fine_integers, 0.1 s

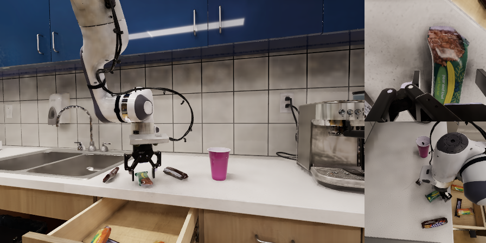R 595 29 202, -2 0 -100, -57 82 1, 75. Camera -44 -259 444, 98 20 -3, 20 -98 -1
59507,2931,20221,9307,-29775,-31,7493

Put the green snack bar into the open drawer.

60012,2936,19906,9498,-29930,-50,3387
